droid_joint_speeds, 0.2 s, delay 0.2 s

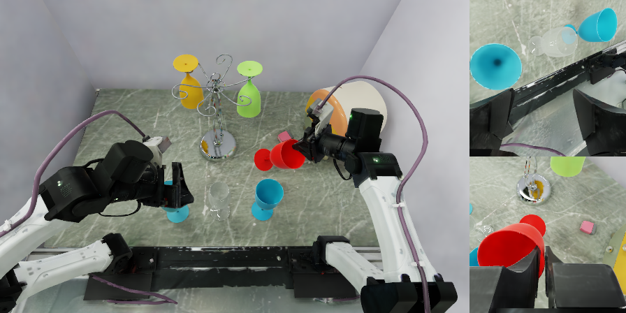R joints 0 58 58 -37 -39 -27, 276 -210 262, 62 63 -46, 72 -69 3, 5. L joints -51 51 64 -61 -1 -42, 123 120 251, 44 -52 -73, -26 -85 45, 86. Camera -124 -4 854, 52 -4 -86, -1 -100 4

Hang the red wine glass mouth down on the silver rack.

[0.64, -0.21, -0.48, 0.91, 0.50, 0.48, 1.00, 0.00, -0.33, -0.33, 0.48, 0.01, -0.54, 0.00]
